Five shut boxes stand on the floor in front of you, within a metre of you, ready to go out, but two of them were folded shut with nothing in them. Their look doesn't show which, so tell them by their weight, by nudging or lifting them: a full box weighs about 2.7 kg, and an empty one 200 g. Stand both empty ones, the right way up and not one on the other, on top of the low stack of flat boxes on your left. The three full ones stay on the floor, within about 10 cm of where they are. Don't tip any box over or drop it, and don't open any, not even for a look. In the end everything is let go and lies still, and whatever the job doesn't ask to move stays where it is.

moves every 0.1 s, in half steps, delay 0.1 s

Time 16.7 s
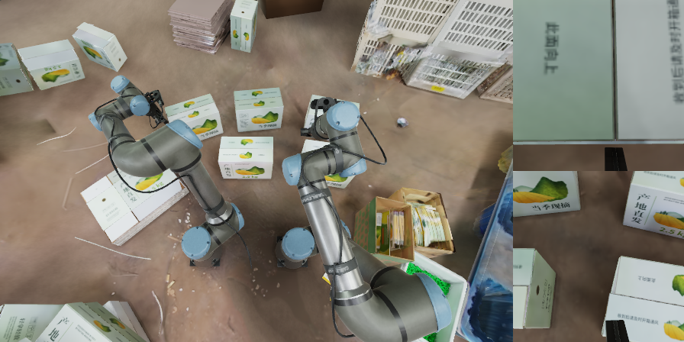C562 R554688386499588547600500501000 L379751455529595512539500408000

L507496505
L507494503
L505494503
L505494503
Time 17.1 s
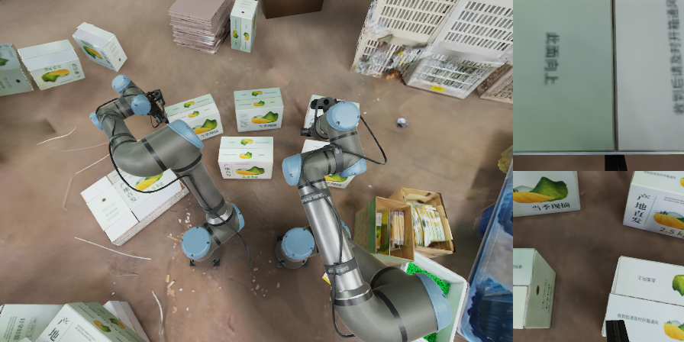C562 R554688386499588547600500501000 L380750455529595512539500408000

L505496503
L505496503
L505496503
L507496503
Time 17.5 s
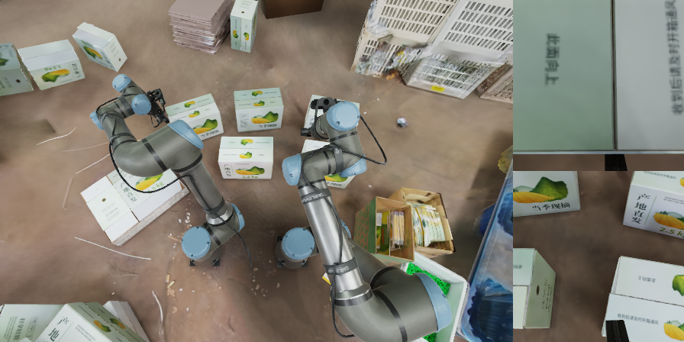C562 R554688386499588547600500501000 L381750455529595512539500408000

L507496503
L507496503
L505496503
L505496503
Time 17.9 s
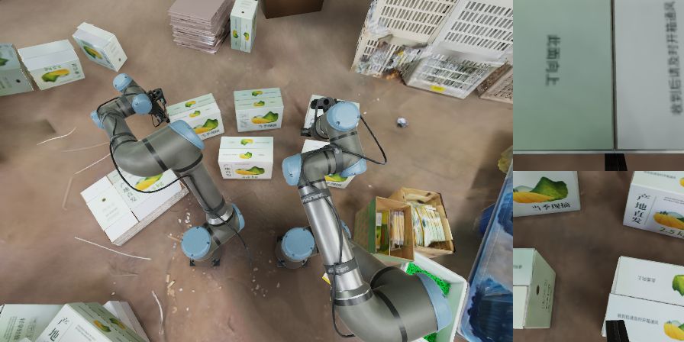C562 R554688386499588547600500501000 L381750456529595512539500408000

L505496503
L502498502
hold
hold
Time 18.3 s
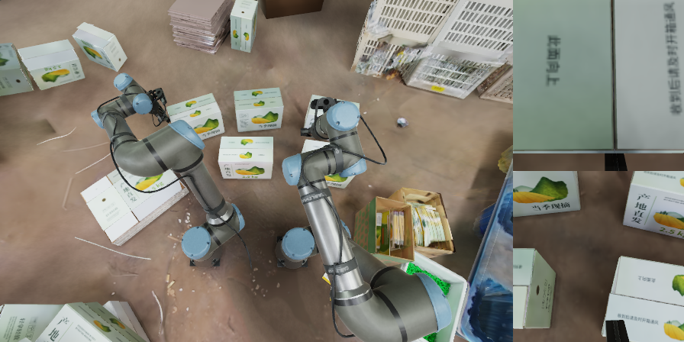C562 R554688386499588547600500501000 L382749456529595512539500408000

hold
R496498503
R490492514498492498500
R477484529497484496500
R464474548495474495500
R449470563495468493500
R438466579492462491500
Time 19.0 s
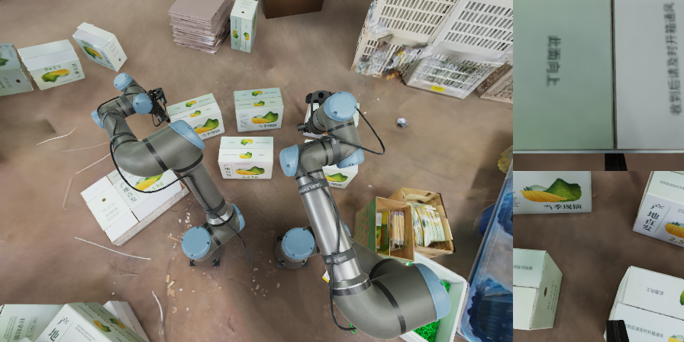C562 R549685393495589545599498514000 L382749456529595512539500408000

R424466592492456491500
R414468606490450492500
R402476618490444492500
R392486628492438491500
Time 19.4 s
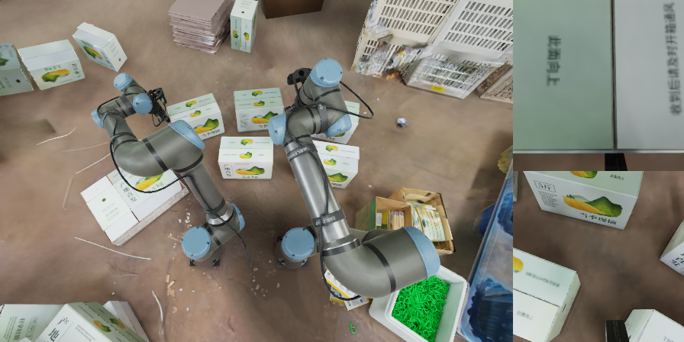C562 R534679412488592537590494544000 L382749456529595512539500408000

R383498634493436493500
R378512637493432495500
R370526641493432495500
R366542642495430497500
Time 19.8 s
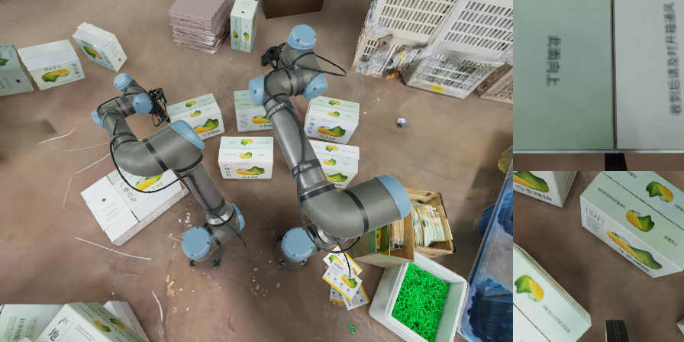C562 R512680436478594525564494577000 L382749456529595512539500408000

R363556638496432499500
R366572631498432502500
R368584621499434504500
R372596610499434504500
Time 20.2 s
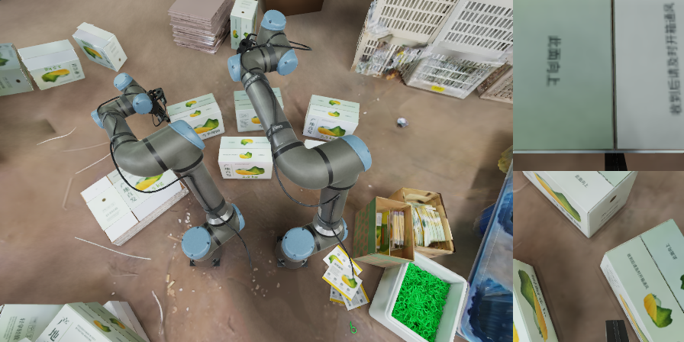C562 R488692460470594513526495596000 L382749456529595512539500408000

R376602599499438506500
R386608585501442508500
R395608571501448508500
R407604558501452508500
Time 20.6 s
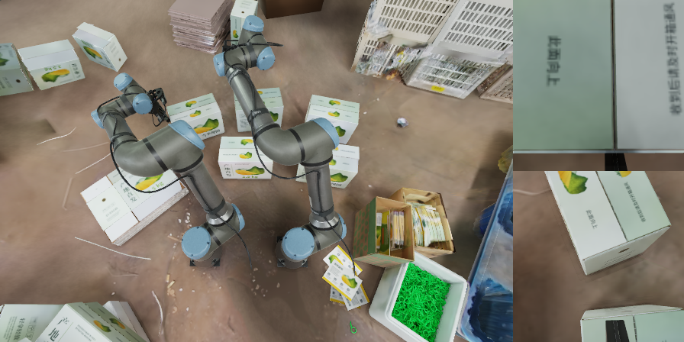C562 R466711477463593500489495599000 L382749456529595512539500408000

R417596546501458508500
R433586535501464508500
R446572527501472506500
R461556520501480506500
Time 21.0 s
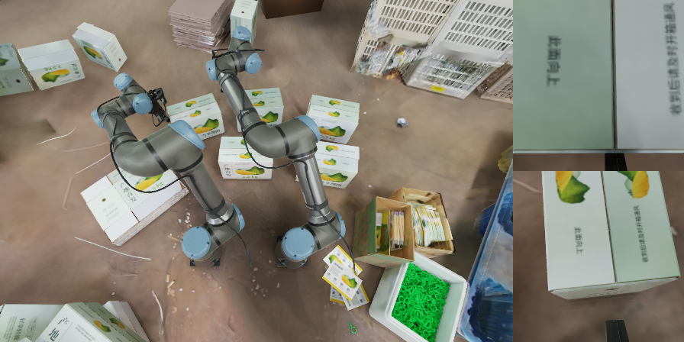C562 R454727484460591492466493594000 L382749456529595512539500408000

R476534511501488504500
R489516504500494502500
R496504501
hold
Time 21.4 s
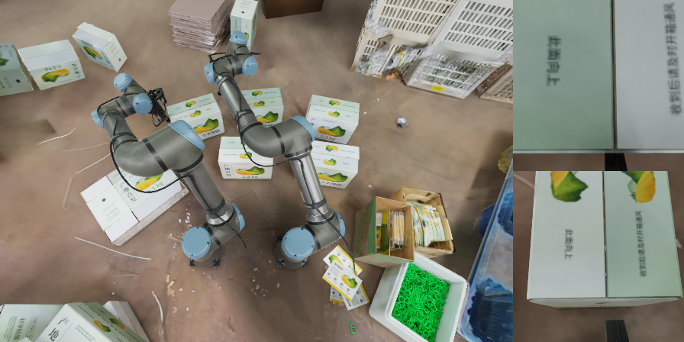C562 R451731485459591490461493592000 L382749456529595512539500408000

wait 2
R496524501
R492574501
R489620496
R492608491
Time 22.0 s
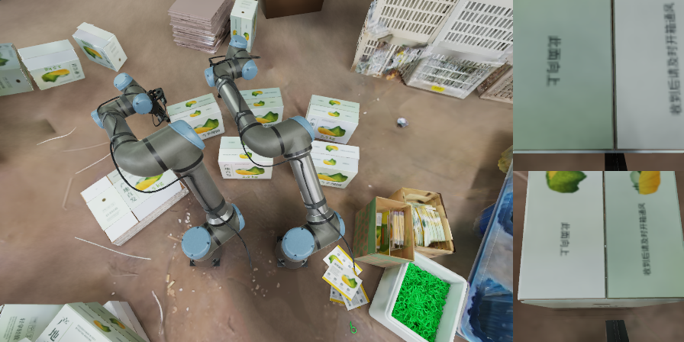C562 R449743485459591490461493592000 L382749456529595512539500408000

R497554493
R500508498
R500494500
R500494500
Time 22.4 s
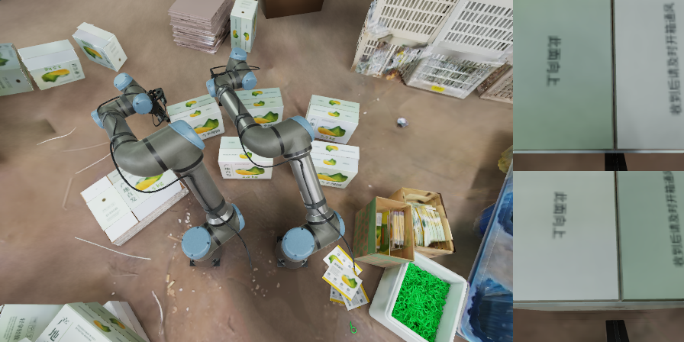C562 R449750484459591489461493592000 L382749456529595512539500408000

R500494500
R500494500
R500494500
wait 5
R498500500
R496502499
R493502497
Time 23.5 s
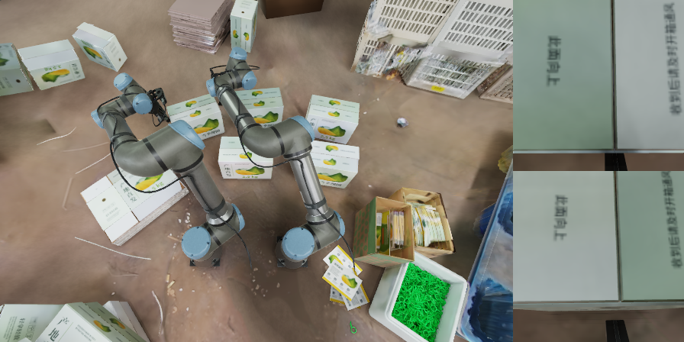C562 R449750484459591490461493592000 L382749456529595512539500408000

R493502497
R495502497
R495502497
R495502497
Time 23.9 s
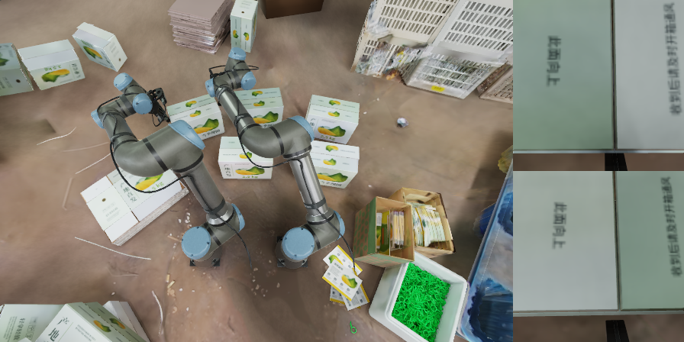C562 R448749484459591490461492592000 L382749456529595512539500408000

R495502497
R498502498
R497502496
R495502497
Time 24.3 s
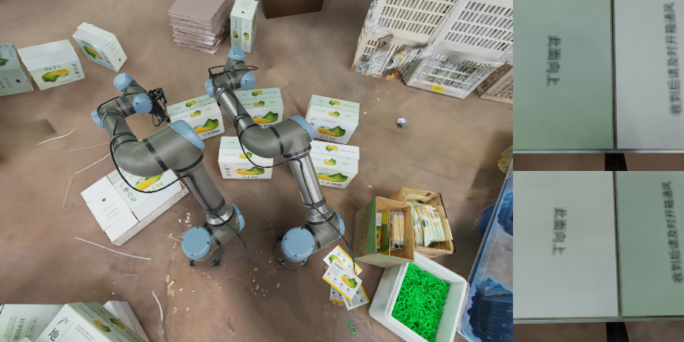C562 R447749484459591490461492592000 L382749456529595512539500408000

R493502497
R493502497
R493502497
R493502497
R493502497
R493502497
R495502497
R495502497
R495502497
R495502497
R488494490 L497492494
R481486485 L493484487
R464466470498496502500 L480464467500498498500
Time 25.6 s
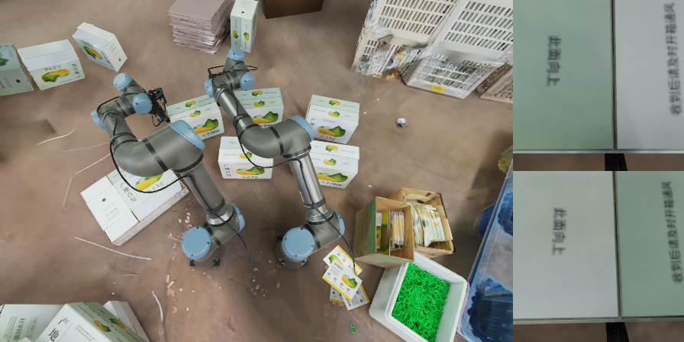C562 R446749483459591490461492592000 L381748455529595512539500408000

R454452460499494504500 L469452455500496498500
R442438450497492505500 L459440443500494498500
R441432448497492505500 L458436441502494500500
R439432446497492505500 L455434437502494500500
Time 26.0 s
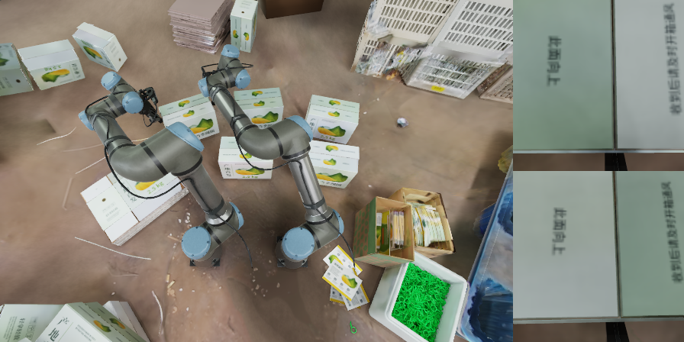C562 R438740475458590487458493591000 L374738446529595513542500409000

R437428447499492506500 L455434437502494498500
R437428449499494506500 L455436437500494498500
R437428449499492504500 L455434437500494498500
R437430447497492505500 L455434437500494500500
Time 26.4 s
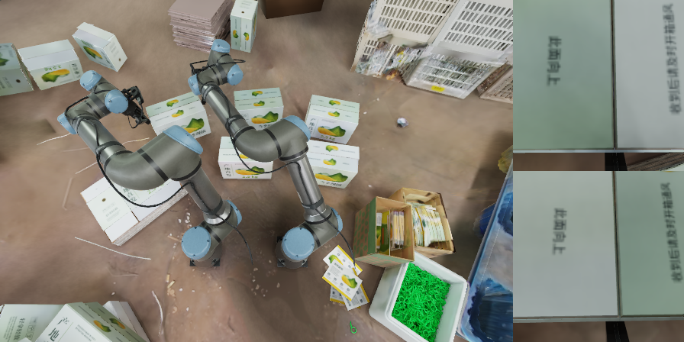C562 R428727466456589485455493589000 L365726434528595514546500411000

R437430445497492505500 L453434438500494498500
R437432445497492505500 L455436437502492498500
R437430445499492504500 L455436437502492498500
R439438448499492504500 L458442439502494500500
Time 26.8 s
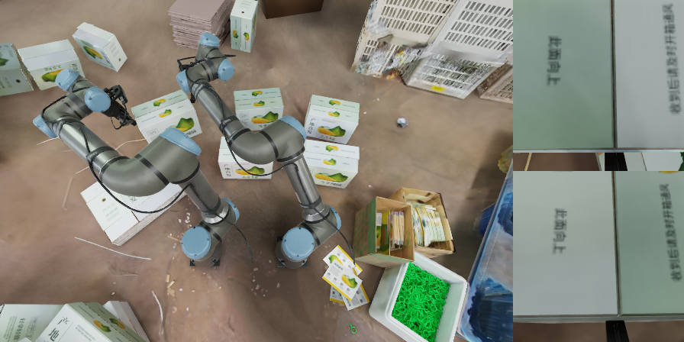C562 R417715457456588482451493587000 L356715422528595516550500413000

R444448450499494504500 L459448445500494500500
R461466469499496504500 L477472466
R481482485 L491488487
R493494497 L504500501
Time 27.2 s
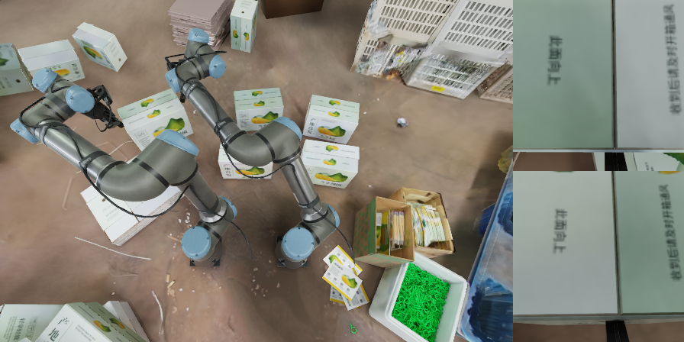C562 R411709452455587481449492586000 L351708415527595517552500415000

R493500497 L504500501
R493502497 L504502501
R493502497 L504502501
R493502497 L504500501
R493502497 L504500501
R493502497 L504500501
R486500490 L497496493
R478496482498496500500 L491494483
R471492477 L485490476502498498500
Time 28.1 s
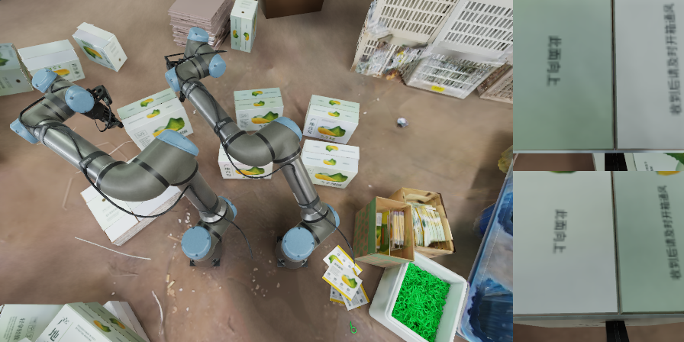C562 R410708451455587480449493585000 L350707414528595517552500415000

R471488477498496502500 L485490476
R471494477498496502500 L485488476500496498500
R471492477 L483490477
R471492475498496502500 L483490475
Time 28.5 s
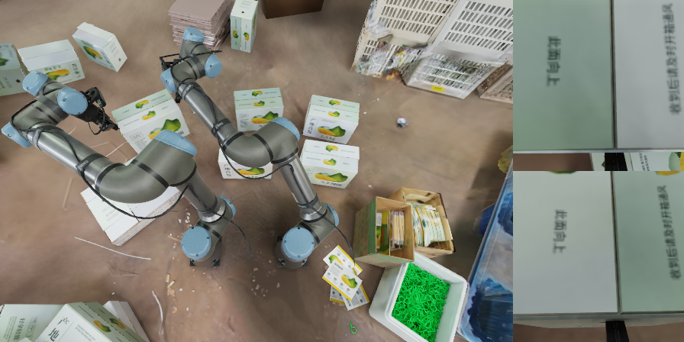C562 R406707447455587479447493584000 L347706409528595517554500416000

R471488477 L485490476502498500500
R471492477498496502500 L485494476
R471496477 L485500476502496498500
R471500475498494502500 L483506475
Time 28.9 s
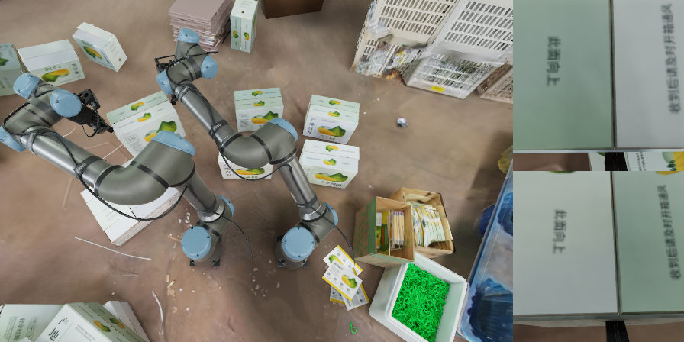C562 R402705444454586478445493583000 L343704405527594518555500416000

R471506475 L485506474500496498500
R471506475 L485506474
R471508475498496500500 L483506475500496500500
R471504475 L483506475
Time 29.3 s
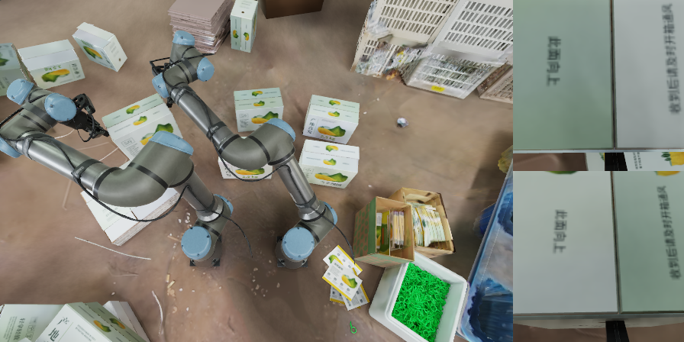C562 R397706440454586476444493583000 L340705400527594519557500418000

R471502475498494502500 L485506476500496498500
R471508477 L485508476
R471514477 L485512476500496498500
R471518475498496500500 L485514476
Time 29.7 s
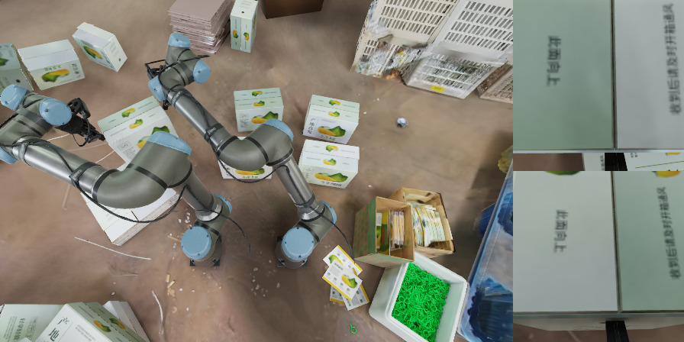C562 R393707437454586475442493581000 L336706395527594519558500419000

R471512475 L485514476502496500500
R473512475500494502500 L485514476
R471514477 L485514476502496498500
R473510477 L483512477
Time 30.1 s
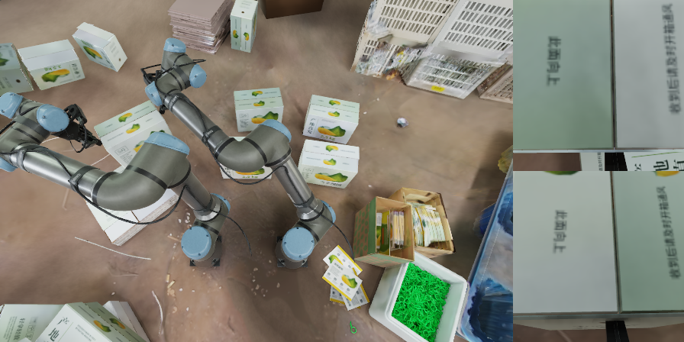C562 R389710433455585474440492580000 L333709391526594520560500420000

R473510477498496500500 L485514476
R473516477 L486516478500498498500
R473514477 L486518478
R471518477498496502500 L483516477500496498500
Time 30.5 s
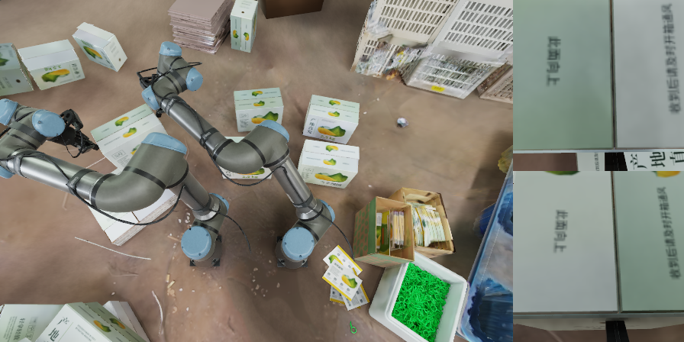C562 R385711430455585474439492579000 L330711387526594521561500421000

R473520475 L485518476
R473514477498494502500 L485518476500496498500
R473516477 L484518479
R471514477 L484518479500496500500
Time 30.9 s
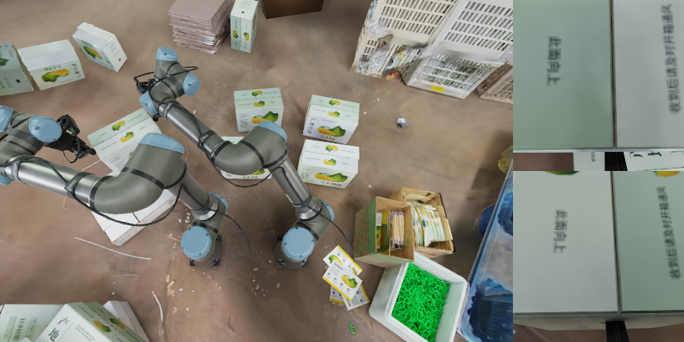C562 R381714426455585472438492578000 L327713382526594521563500422000

R471516477498496500500 L484518479
R473520477 L486518478
R473520477 L486516478502498498500
R473520477500496500500 L485518476
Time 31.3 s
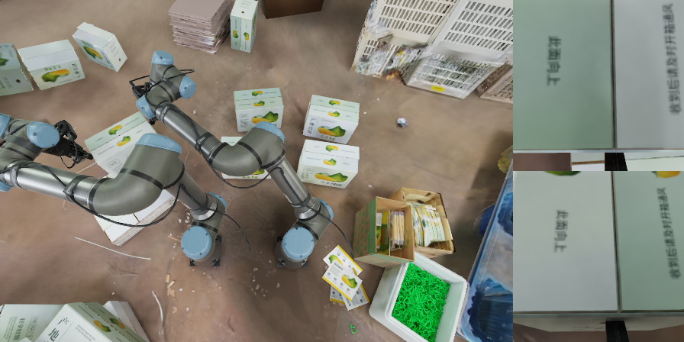C562 R377716423455585471437493577000 L323716378525594521564500423000

R473522477 L485520476502496498500
R473522477500496500500 L486518478
R473524477498496500500 L486520478
R473524477 L486518478500498498500
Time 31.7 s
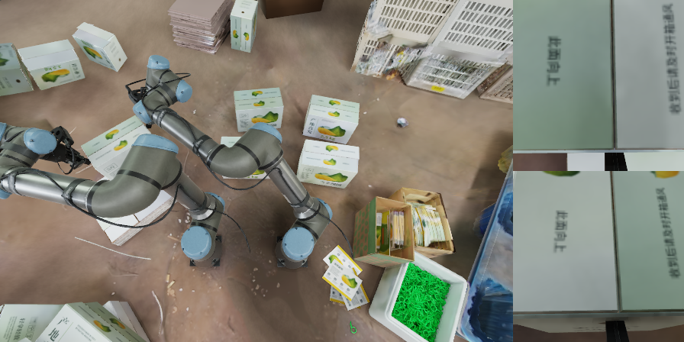C562 R373719420456585471435492576000 L320718374525594522565501424000

R473522477 L486520478
R481516483 L491514487
R483518485498496500500 L494514489500498498500
R483518485 L494514489
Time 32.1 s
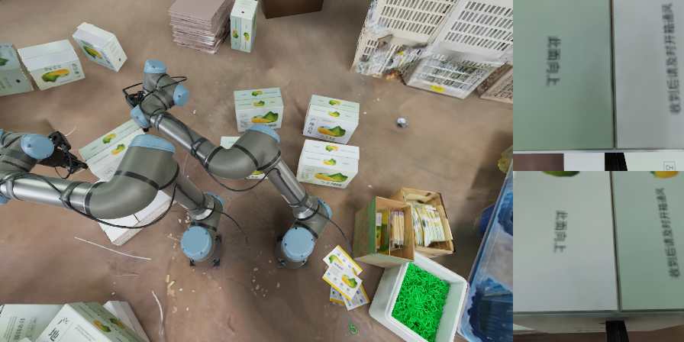C562 R370721417456585470435492575000 L318721371525594522566500425000

R480520481 L491516485
R481516483 L491516487
R483518483 L494514489502498498500
R483514485 L494514489
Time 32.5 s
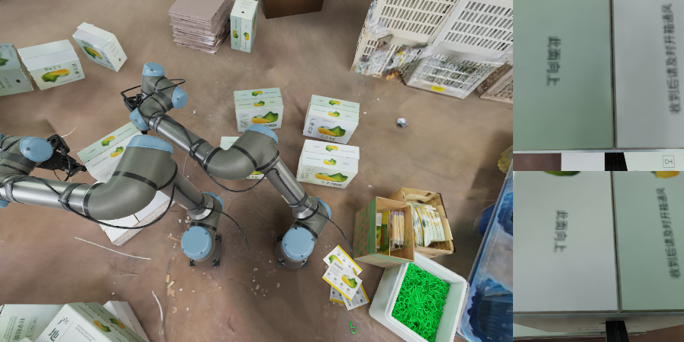C562 R368723415456585470434492574000 L316723368525594522567500425000

R485516487498496500500 L494512491
R488516488 L495512493
R488514488 L497510494
R488510488 L497510494
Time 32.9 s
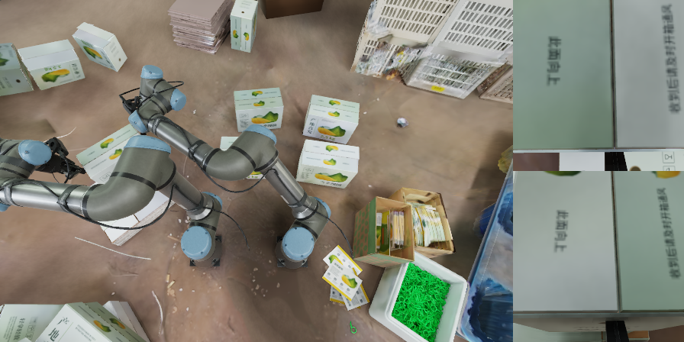C562 R366724414456584469433492574000 L314724366525594523567500426000

R490512488 L497510494
R490514488 L497510494500498498500
R490512490 L499508496
R490508492 L499508496
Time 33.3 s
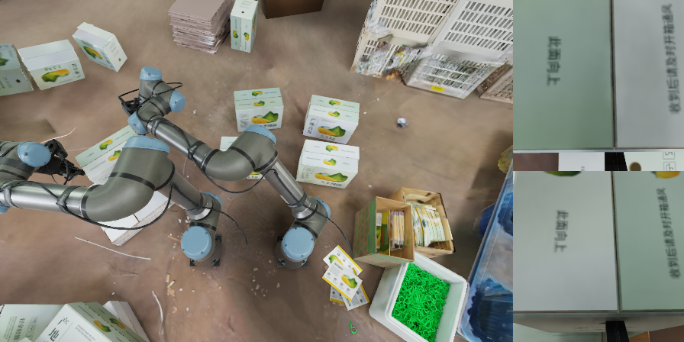C562 R365725413456584469433492574000 L313725365525594523568500426000

R490510492 L499508496
R490512492 L499508496
R492510491 L502508498
R492510491 L502508498
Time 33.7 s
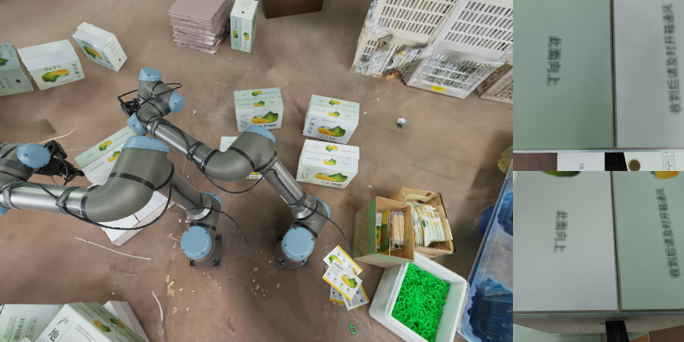C562 R364726412456584469433492574000 L313726364525594523568500427000

R492512491 L500508498
R490508492 L500506498
R490508492 L500506498
R492510491498496500500 L500506498
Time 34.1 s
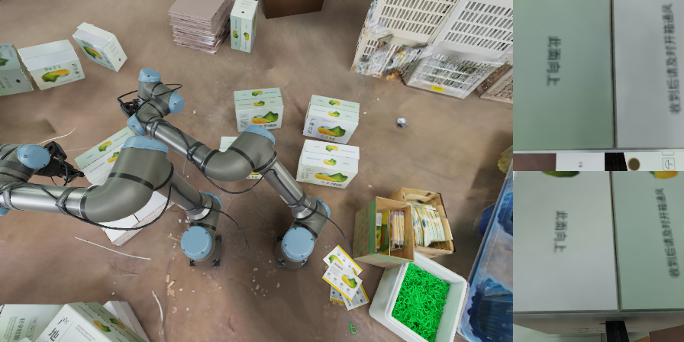C562 R364726412456584469433492574000 L313726364525594523568500427000

R492510491 L500506498
R492510491 L499506496
R490506492 L500506498
R491506494 L502506498
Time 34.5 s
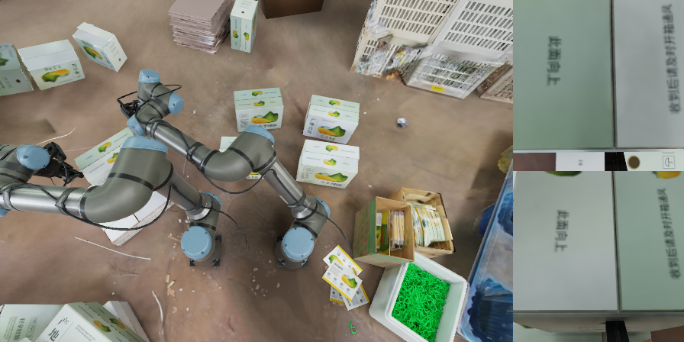C562 R363727411456584468432492573000 L312727363525594523568500427000

R493506495 L502506500
R495506495 L502504502
R495504495
R495504495 L502502502
R495504495 L502504502
R495504495 L502504502
R495504495 L502502502
R495506495 L502504502
R495508495 L502508502
R495510495 L502510502
R497512494 L504510501
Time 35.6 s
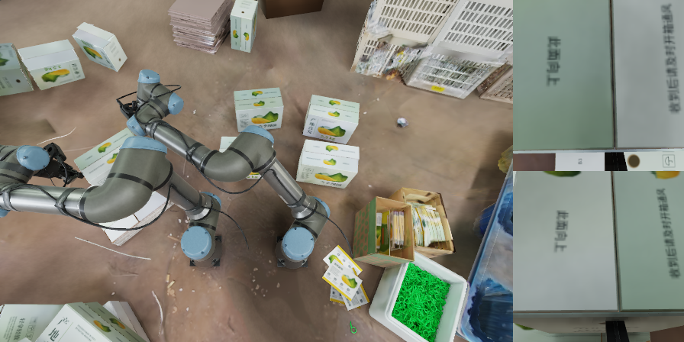C562 R363728411456584468432492573000 L312727363525594523568500427000

R497512494 L504508501
R497512494 L504510501
R495510495 L502508502
R495510495 L502510502
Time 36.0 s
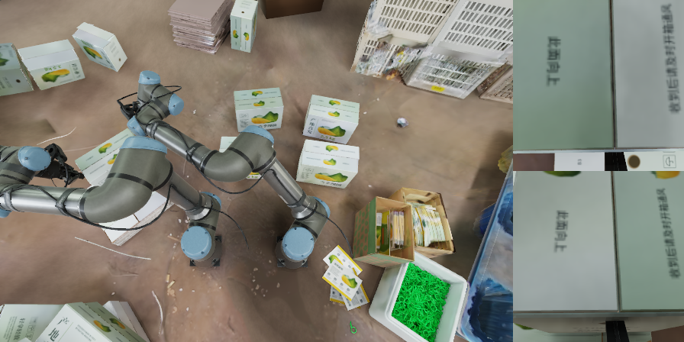C562 R363729411456584468432492573000 L312728363525594523568500427000

R495510495 L502508502
R497512494 L502510502
R497514494 L504510501
R497514494 L504510501
